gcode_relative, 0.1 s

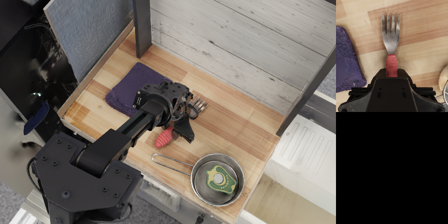R 315 39 19, 1 1 -100, -19 -98 -1, 20. Camera 79 -111 771, 32 22 -92, 56 -83 0

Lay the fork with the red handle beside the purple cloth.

G91 G1 X-0.2 Y0.3 Z0.3 A0.0 B0.0 C0.0 S6.0
